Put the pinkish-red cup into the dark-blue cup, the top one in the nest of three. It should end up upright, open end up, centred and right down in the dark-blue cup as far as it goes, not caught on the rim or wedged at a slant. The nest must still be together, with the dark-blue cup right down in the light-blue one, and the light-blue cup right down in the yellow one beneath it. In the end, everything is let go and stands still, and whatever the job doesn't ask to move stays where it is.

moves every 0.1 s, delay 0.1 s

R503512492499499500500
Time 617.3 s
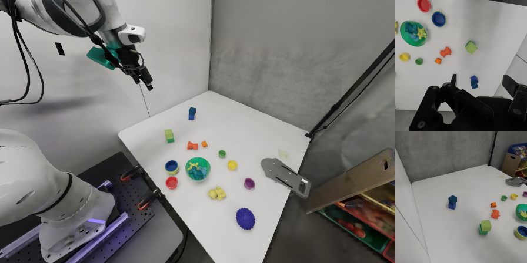C544 R437558383510597523422493562087e374481262

R507524483498498501500
R510534476497497501500
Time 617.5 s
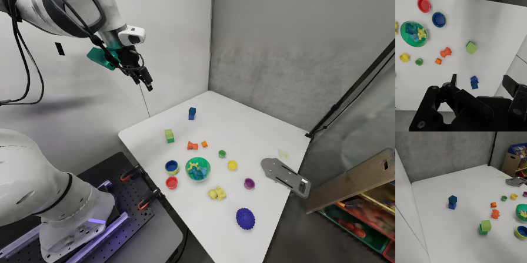C544 R437559383510597523422493562087e374481262

R511530479498496500500
R512531478499496500500
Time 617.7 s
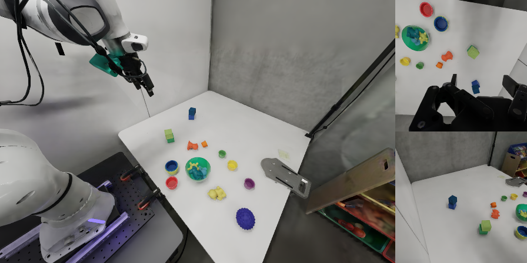C544 R438565379508598520421494561087e374481262

R513532477499496499500
R514535475499495499500
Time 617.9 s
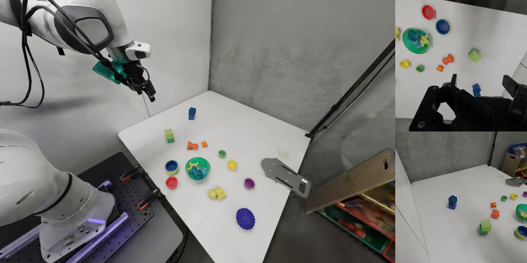C544 R439570376507598519420494560087e375481262

R513528479499496499500
R514529477499496498500
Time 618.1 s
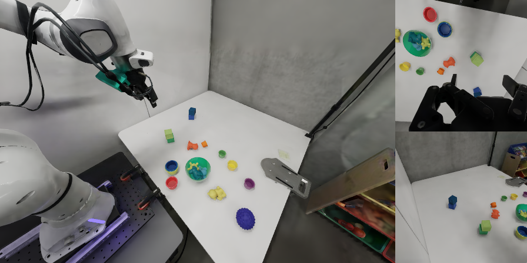C544 R440574374506598518420494559087e375481261

R515531476498496498500
R517536474498495498500
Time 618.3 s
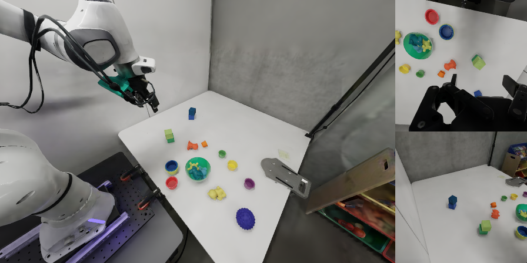C544 R441579370505598517419494558087e375481261

R515530478498496499500
R515532478498496499500
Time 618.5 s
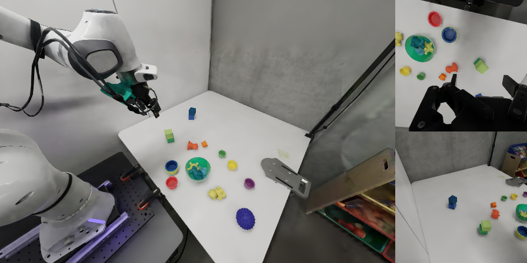C544 R442585366505599516418495557087e376481261

R516533478498496499500
R517538475497495499500
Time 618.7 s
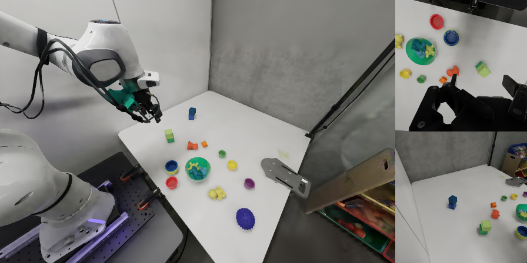C544 R443588364504599515417495556087e376481262

R516532479498496499500
R516533479498496499500
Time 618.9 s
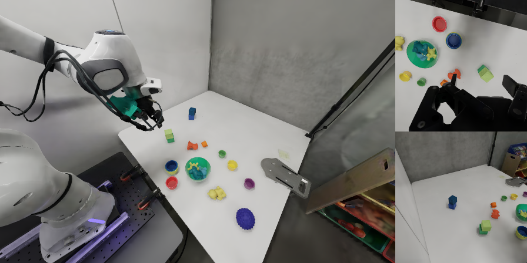C544 R445594359503599513416496554087e378480263

R516534479498495499500
R517538476497495499500
